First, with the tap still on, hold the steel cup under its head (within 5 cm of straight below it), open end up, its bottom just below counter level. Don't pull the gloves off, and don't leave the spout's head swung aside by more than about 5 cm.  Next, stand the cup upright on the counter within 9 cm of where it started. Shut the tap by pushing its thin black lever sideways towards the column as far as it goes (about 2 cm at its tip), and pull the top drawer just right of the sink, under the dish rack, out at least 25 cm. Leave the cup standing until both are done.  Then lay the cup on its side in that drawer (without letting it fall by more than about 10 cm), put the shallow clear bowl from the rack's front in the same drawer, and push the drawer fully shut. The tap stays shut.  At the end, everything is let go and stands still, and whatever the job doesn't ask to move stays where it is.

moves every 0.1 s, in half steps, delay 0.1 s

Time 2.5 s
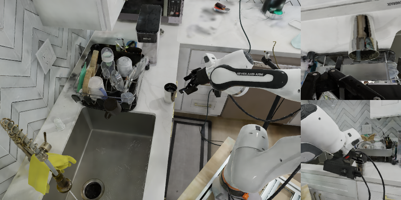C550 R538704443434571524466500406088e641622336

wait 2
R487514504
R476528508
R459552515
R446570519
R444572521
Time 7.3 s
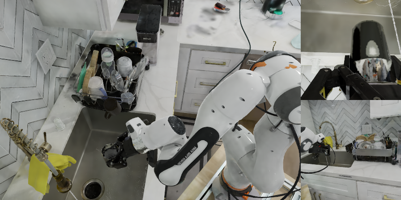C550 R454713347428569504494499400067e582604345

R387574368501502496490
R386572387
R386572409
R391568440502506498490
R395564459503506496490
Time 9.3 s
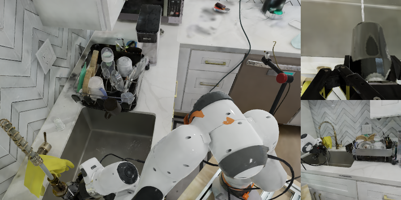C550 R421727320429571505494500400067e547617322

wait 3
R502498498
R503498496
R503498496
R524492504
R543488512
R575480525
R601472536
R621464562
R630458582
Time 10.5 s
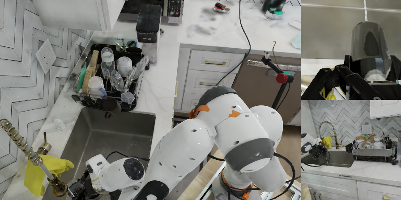C550 R430726325430571505492500400067e553613327

R631454608
R630452624
R631452633
R631452633
R630456626
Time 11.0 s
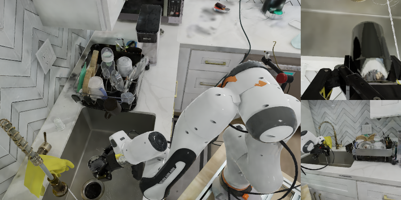C550 R449718350430571507492502400067e572606341

R628458618494496499490
R624458613494494501490
R621456611494494501490
R619456608495492503490
R615456608495492503490
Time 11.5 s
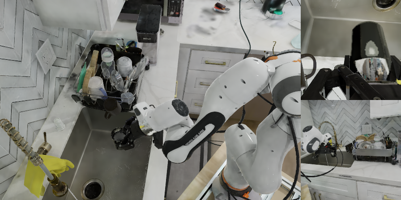C550 R469712379431572508491502400067e599606354

R609460608495492505490
R605462610497494506490
R598472615497496506490
R590478621499498506490
R580488632499502506490
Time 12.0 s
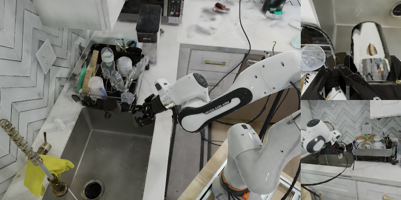C550 R489707404431572507489500401067e626615359

R575496639501506504490
R568506644502510502490
R565514650502512500490
R562520653502514498490
R560522657502514498490
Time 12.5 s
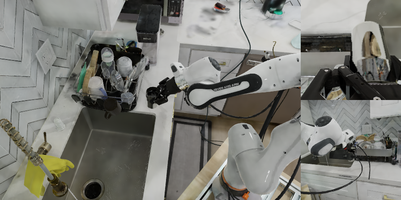C550 R505707433430570514480499402067e635622362

R548532644502512498490
R542542633502510498490
R521554589503506496490
R507558554
R493556527
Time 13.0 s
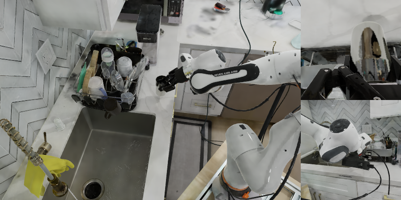C550 R514714453431570518472497404067e635626369

R491552519
R491538517507500497490
R495524517507500497490
R497512518507500497490
R497506518509500497490
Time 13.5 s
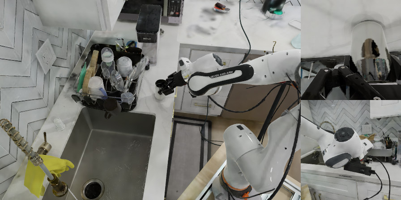C550 R513720453431571517473496404067e634627374

R497506518509500497490
R497506518509500497490
R498506514507500497490
R498504510
R499502506
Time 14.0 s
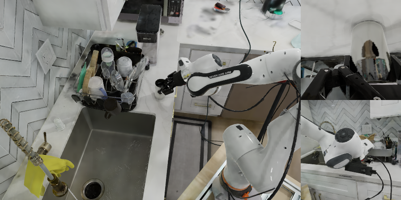C550 R513721455432571519473499404067e632627375

hold
hold
hold
hold
hold
R500498498498500502521
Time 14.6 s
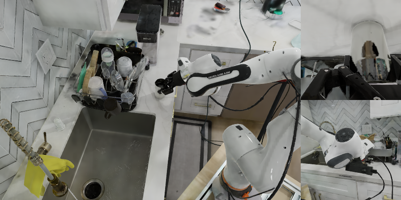C550 R513721456432571520473501404067e631626375

R500498498498500502521
R500498498498500502521
R500498498498500502515
R507476495498500502506
R512454492
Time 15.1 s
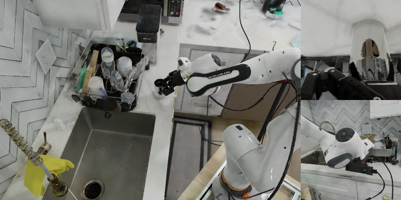C550 R513720456432571520473501404088e632626373

R524414488496500497500
R535386484
R522370465497498493500
R503368446495496491500
R457396411494492489491
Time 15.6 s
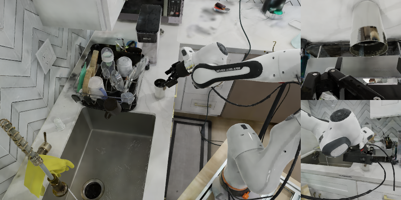C550 R516700454434572520473502404088e635623363

R418422388494490487491
R392448373492490486487
R383464366493490484494
R383476366491490482489
R381480367491490482494
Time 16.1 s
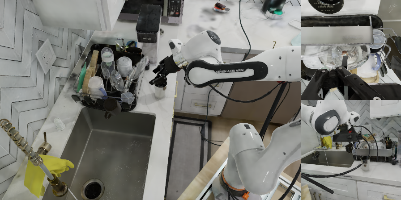C550 R497683433436576515479503402071e632618356

R377482371491490482489
R371480378491492482494
R364486385493492483489
R357494390493492484495
R348508396495492485491
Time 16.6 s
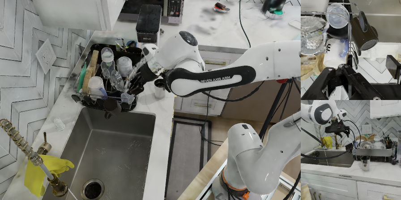C550 R473675410439579510487502401054e618611356

R342518403494492487495
R335532412496494489491
R329540421497494491495
R321550430499496494492
R318558438501494496500
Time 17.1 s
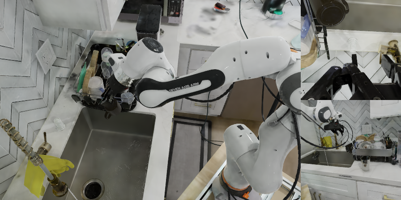C550 R445676391441581503492498400044e593606354

R317562443503494496493
R314562447506492499500
R316562449508492499493
R316564447508492499500
R345560457506494499500
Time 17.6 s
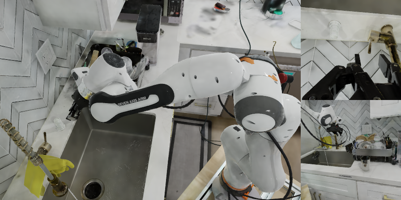C550 R414681379439579501496498400033e563608343

R374560464505494497500
R420552484501496496500
R456542494499496494500
R482534501497496495500
R492530497495496495500
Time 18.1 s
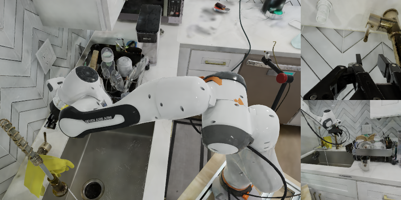C550 R398685376438578504497502400033e547615335

R497532493495496495500
R498534489495496495500
R497532491497496495500
R497524495
R498512498
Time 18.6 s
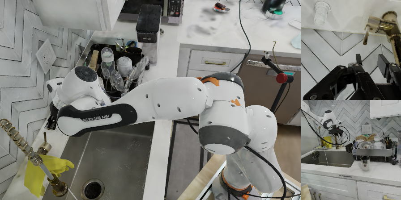C550 R398688375440580501499500400033e546615336

hold
hold
R502496500
hold
hold
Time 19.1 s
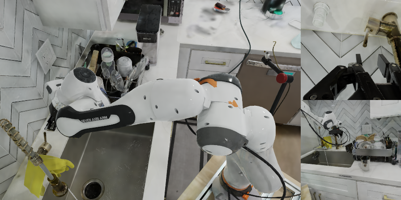C550 R398689375440580501499500400033e544616335

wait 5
R492514497
R480530497
R466548498
R453562502
R442568506
R436570507
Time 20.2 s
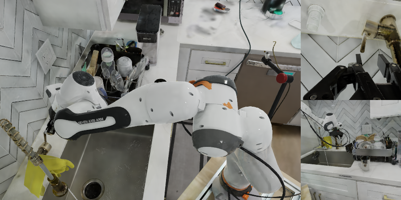C550 R395696373441581498500498400033e540619335

R437558503506504503500
R441548498506504503500
R454528486506502503500
R465510478503504505500
R474498473503504505500
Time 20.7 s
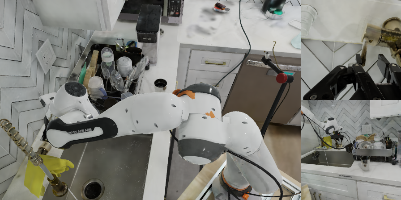C550 R388705371441581499501499400033e533625334

R480496466501506504500
R481496458501506504500
R484498454502506502500
R488500465
R491502480504504501500
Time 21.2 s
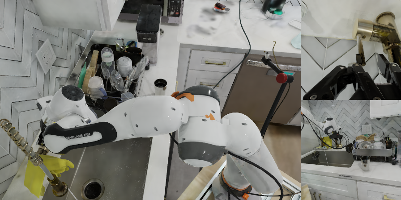C550 R386703366440580498501498400033e533625333

R492504486
R492504486
R492504486
R492504486
R492504486
R494504487
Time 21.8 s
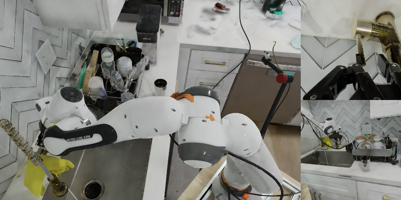C550 R386703366440580500500500400033e533626332

R495504485
R497504485
R498504486
R498504486
R498504486
R509494497
R517486509
R541454511
R565422513498500498500
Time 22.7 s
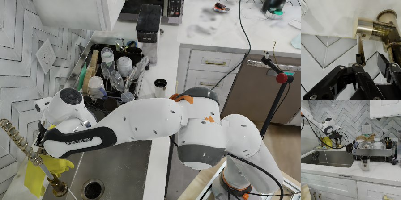C550 R385703366440580502499501400033e534624332

R596394541497504485500
R624382568494510475500
R644384596492514466500
R651392610490516462500
R656412617488518463500
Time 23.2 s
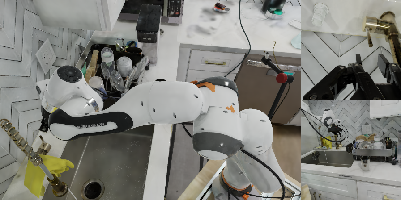C550 R401682376451587505493502400033e545616335

R654426618487520467500
R653450624486522473500
R656466627486524477500
R662482630485526479495
R667492627483526483495
